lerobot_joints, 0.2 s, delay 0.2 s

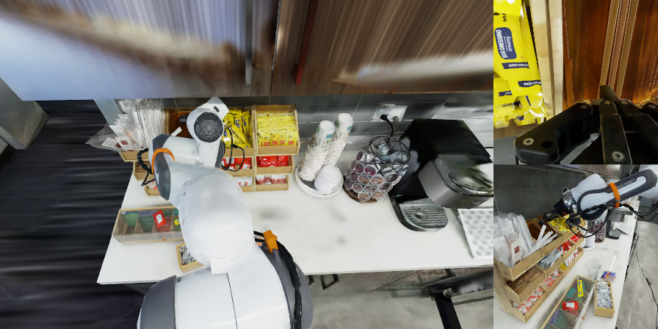R joints -1 21 16 -99 13 174 -8, 812 182 371, 76 27 -59, -19 96 20, 0. Camera 160 -2 943, 61 0 -79, 1 -100 1
{"j1.pos": -0.7, "j2.pos": 21.4, "j3.pos": 15.8, "j4.pos": -99.4, "j5.pos": 13.1, "j6.pos": 173.9, "j7.pos": -8.2, "grip.pos": 0}

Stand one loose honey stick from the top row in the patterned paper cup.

{"j1.pos": 0.0, "j2.pos": 24.0, "j3.pos": 15.4, "j4.pos": -96.7, "j5.pos": 12.8, "j6.pos": 174.4, "j7.pos": -7.9, "grip.pos": 0}
